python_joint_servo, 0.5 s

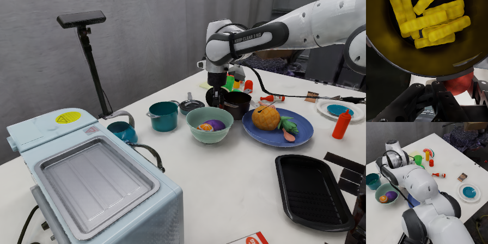R joints -16 71 11 -41 -8 107 -42, 768 -133 35, -7 7 -100, -55 83 9, 34. Camera 312 576 512, 57 -62 -54, -75 -66 -3
arm.servo_j([-0.271, 1.232, 0.199, -0.717, -0.143, 1.872, -0.728])
arm.gripper.move(0.034)

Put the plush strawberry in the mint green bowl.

arm.servo_j([-0.264, 1.123, 0.208, -0.750, -0.141, 1.779, -0.700])
arm.gripper.move(0.000)
